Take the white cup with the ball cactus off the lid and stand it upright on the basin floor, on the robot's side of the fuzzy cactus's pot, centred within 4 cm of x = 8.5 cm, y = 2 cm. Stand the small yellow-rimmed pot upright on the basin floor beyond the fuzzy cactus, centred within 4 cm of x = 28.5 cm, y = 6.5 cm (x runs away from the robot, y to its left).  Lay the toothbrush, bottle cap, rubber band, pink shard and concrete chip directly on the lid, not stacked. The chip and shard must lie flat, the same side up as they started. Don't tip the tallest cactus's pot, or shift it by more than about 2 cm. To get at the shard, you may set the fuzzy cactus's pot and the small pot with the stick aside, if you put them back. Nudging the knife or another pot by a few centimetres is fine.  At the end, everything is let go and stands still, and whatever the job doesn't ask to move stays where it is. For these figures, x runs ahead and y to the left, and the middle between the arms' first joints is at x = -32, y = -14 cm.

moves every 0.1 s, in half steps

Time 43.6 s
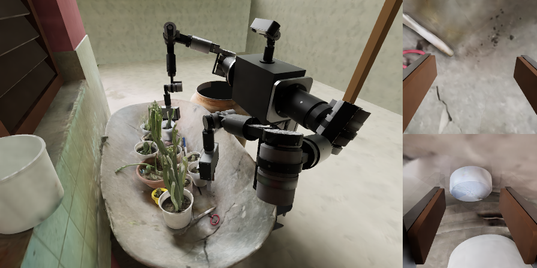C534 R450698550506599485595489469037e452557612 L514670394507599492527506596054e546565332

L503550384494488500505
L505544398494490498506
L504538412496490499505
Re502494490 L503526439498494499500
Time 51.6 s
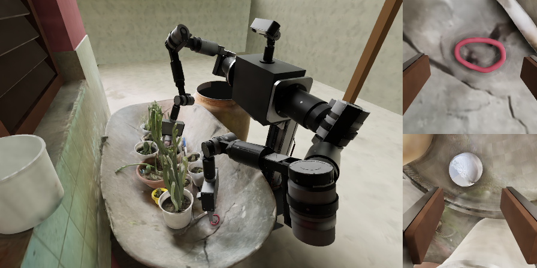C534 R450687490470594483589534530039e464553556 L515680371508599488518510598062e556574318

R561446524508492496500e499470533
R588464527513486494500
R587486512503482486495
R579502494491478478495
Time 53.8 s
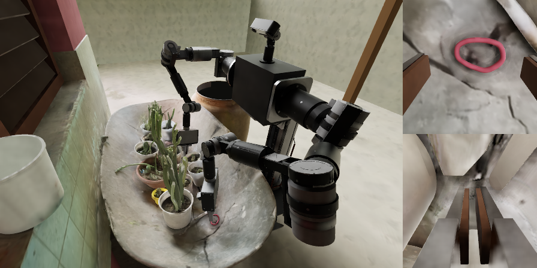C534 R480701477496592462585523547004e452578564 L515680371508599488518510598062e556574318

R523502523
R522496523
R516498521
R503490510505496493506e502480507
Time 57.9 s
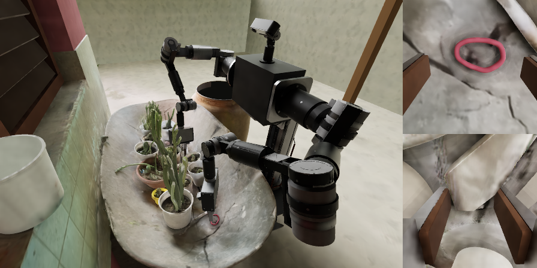C534 R476701482504594466585515551030e452573567 L515680371508599488518510598062e556574318

R509476503
R508458507
R507444511
R504452508
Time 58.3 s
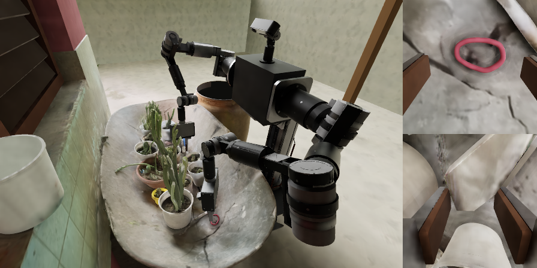C534 R477692484504594466585514551030e453566569 L515680371508599488518510598062e556574318

R502466505
R501482503
R500494500
hold
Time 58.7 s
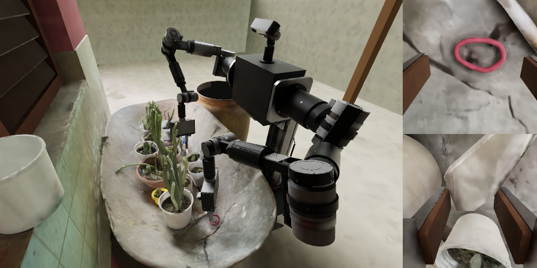C534 R478689484504594466585515551030e454562570 L515680371508599488518510598062e556574318

hold
R493498512505498504500
R488496528512496509500
R476492549522492514500
R467488567531488520500
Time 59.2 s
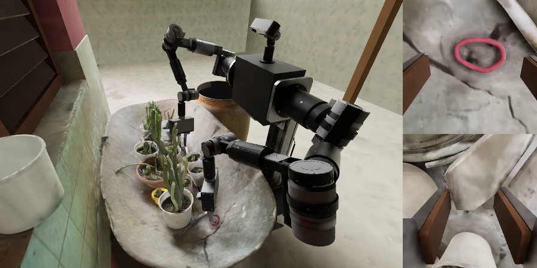C534 R474688493497598479581514557030e457557567 L515680371508599488518510598062e556574318

R464486570534488523500
R463488572534488523500
R471502556522490514500e509492488
R479518541512494507500e493514502
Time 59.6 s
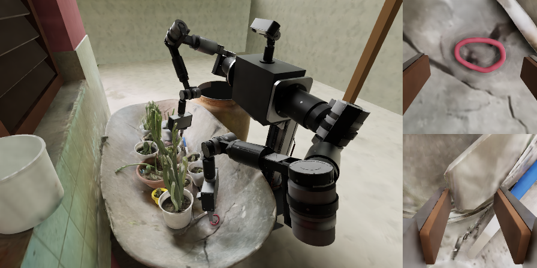C534 R467687506485599498575512565029e461552563 L515680371508599488518510598062e556574318

R487528529506498502500
R493532519
R497526509
R499518504
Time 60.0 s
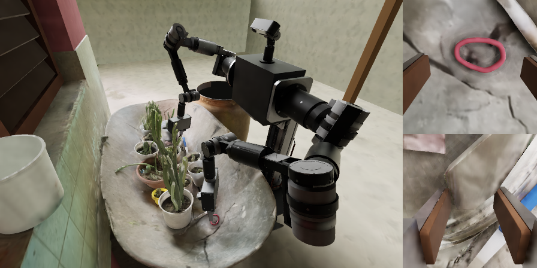C534 R465693510484599500574512566029e459555563 L515680371508599488518510598062e556574318

R500510500e492518504
Re492512505
hold
hold
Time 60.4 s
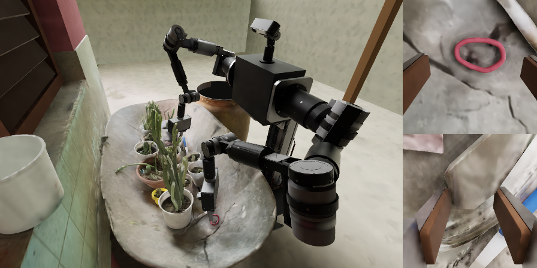C534 R465694510484599500574512566029e459557563 L515680371508599488518510598062e556574318

hold
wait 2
R500500500500500500514
R500500500500500500512
hold
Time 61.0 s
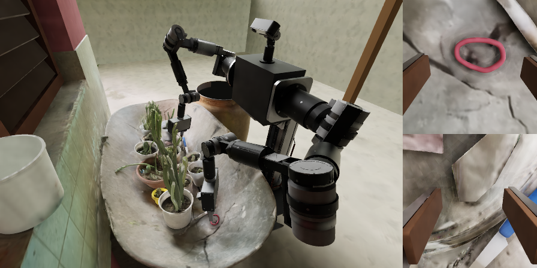C534 R465694510484599500574512566042e459557563 L515680371508599488518510598062e556574318

hold
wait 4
R503484497
R506468494
R515440495
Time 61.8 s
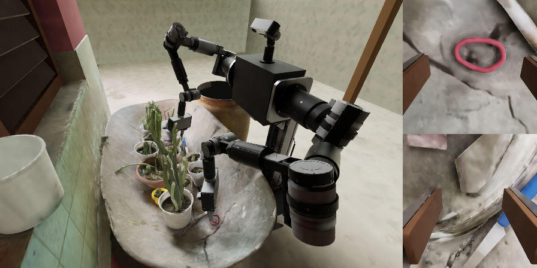C534 R467689509485599500574512566042e460553564 L515680371508599488518510598062e556574318

R521420495
R530402505
R541390515
R539388529
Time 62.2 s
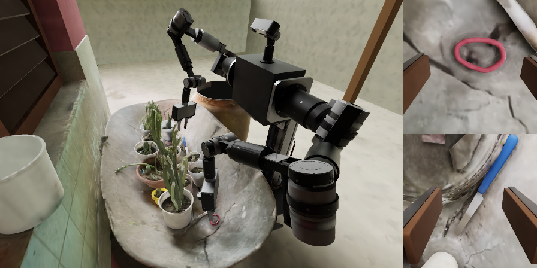C534 R474668512485599500574511566042e466538572 L515680371508599488518510598062e556574318

R532390541499500497500
R522394557500502489500e518444611
R515400569500502483500
R510416567498502482500
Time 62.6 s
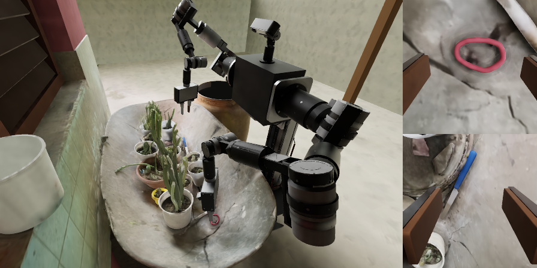C534 R479646525494600501576504565042e470526593 L515680371508599488518510598062e556574318

R506428560498504487500
R503452539499502491500e521478565
R501472522e521480537
R500486513
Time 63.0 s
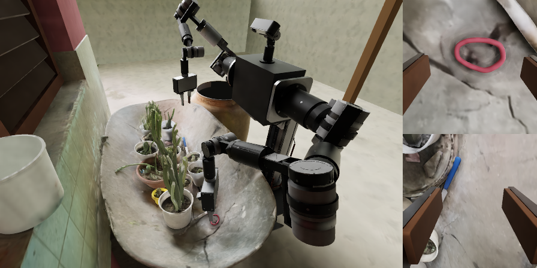C534 R480637532500600500577500564042e473523607 L515680371508599488518510598062e556574318

R501496504
hold
hold
L504516501499500497500
L506532502500500494500
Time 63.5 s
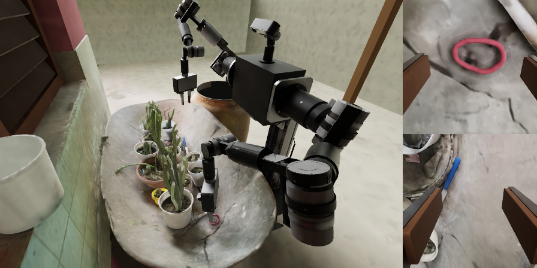C534 R480637533500600500577500564042e474523607 L515682371510599488518510598062e555575318

L508538503500500494500
L506536500
L505530498
L505526498e502532494
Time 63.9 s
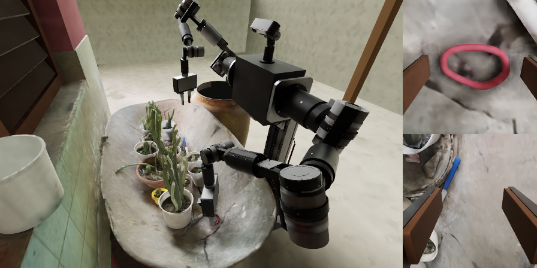C534 R480637533499600500576500564042e474523607 L516689371512599488519510598062e553580319

L503514499e502524494
L502504501
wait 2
L500502500
L500504500
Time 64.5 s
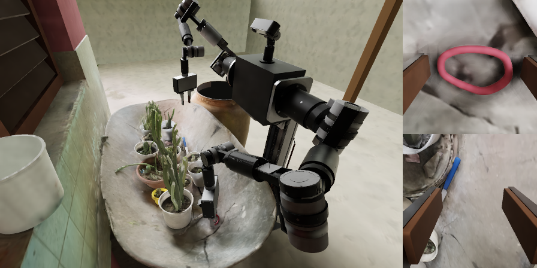C534 R480637533499600500576500564042e474523607 L517690371512599488519510598062e554582318

L500504500
L500504500
L500504500
L500504500e504520495
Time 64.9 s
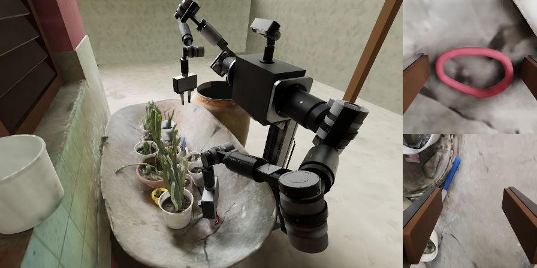C534 R480637533499600500576500564042e474523607 L517691371512599488519510598062e554583318

L500504500e505524493
L502506501
L500500500
hold
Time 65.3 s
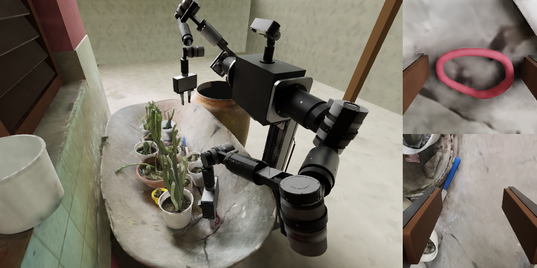C534 R480637533499600500576500564042e474523607 L516691371512599488519510598062e554586318

hold
L500498500
L501496498
hold
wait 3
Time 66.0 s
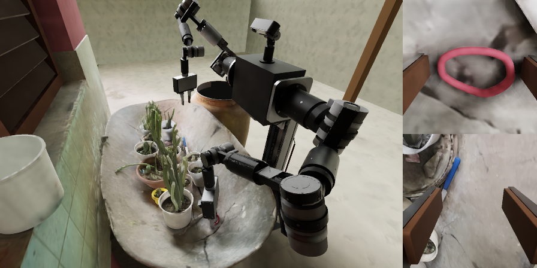C534 R480637533499600500576500564042e474523607 L517691371512599488519510598062e555585317

L500500500500502500481
L500500500500502500481
L500500500500500500492
L500500500500500500494
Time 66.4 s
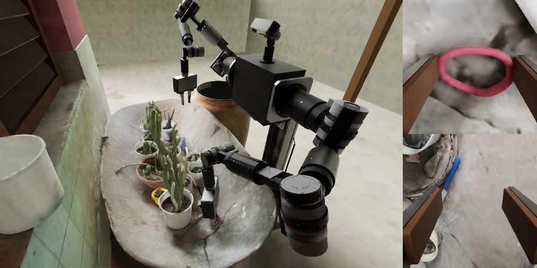C534 R480637533499600500576500564042e474523607 L517691371512599488519510598049e555585317

L500500500500500500495
L500500500500500500495
L502482505500500500505
L503464510
L500462511
L501466509
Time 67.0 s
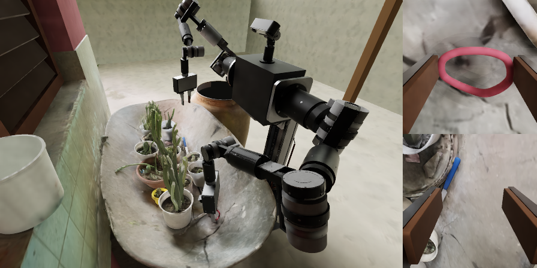C534 R480637533500600500576500564042e474523607 L517684372512599488519510598049e555582318

L501480504
L499494502e503506497
Le501510496
hold
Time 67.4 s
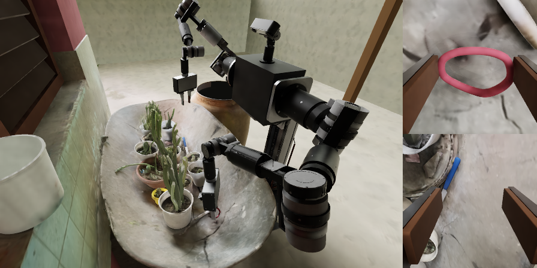C534 R480637533500600500576500564042e474523607 L517683373512599488519510598049e555581318

hold
hold
L502486511
L502472524
L499448555502502501500
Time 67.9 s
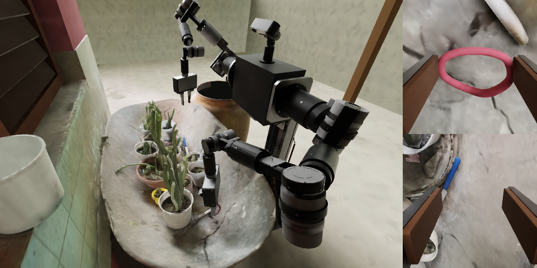C534 R480637533500600500576500564042e474523607 L518678377512599488519509598049e553579320

L498430582504504501500
L492436605505512504500
L486450620507516505500
L485458624509516505500
